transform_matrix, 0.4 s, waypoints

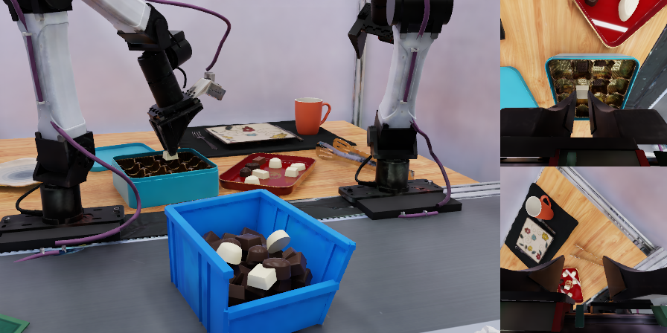R 266 -401 258, 56 -37 -74, -71 -67 -21, 84. L 198 98 84, 7 -36 -93, -98 -20 0, 24. Camera -860 203 354, 93 -24 -29, -25 -97 0
right matrix: 0.420 -0.710 0.565 0.266 -0.643 -0.672 -0.367 -0.401 0.640 -0.209 -0.739 0.258; gripper: 0.084
left matrix: 0.186 -0.980 0.067 0.198 -0.913 -0.198 -0.356 0.098 0.362 0.005 -0.932 0.084; gripper: 0.024

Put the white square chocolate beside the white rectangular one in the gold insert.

right matrix: 0.420 -0.710 0.566 0.266 -0.642 -0.673 -0.367 -0.401 0.641 -0.210 -0.738 0.258
left matrix: 0.188 -0.980 0.065 0.199 -0.915 -0.199 -0.352 0.097 0.358 0.007 -0.934 0.060; gripper: 0.013
